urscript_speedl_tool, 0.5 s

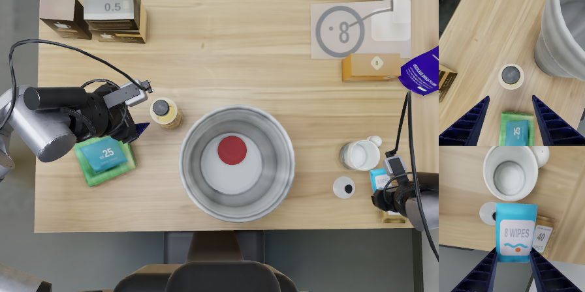R 474 964 -77, 3 100 9, 97 -5 24, 46. L -168 817 127, 46 86 22, 43 0 -90, 67. Camera 1111, 2 100 5, 100 -2 0

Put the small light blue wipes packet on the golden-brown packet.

speedl(in_tool([-0.120, 0.119, 0.134, -0.02, -0.01, 0.16]), a=5) # right
rq_move(159) # right
speedl(in_tool([0.000, 0.000, 0.000, 0.00, 0.00, 0.00]), a=5) # left
rq_move(93) # left
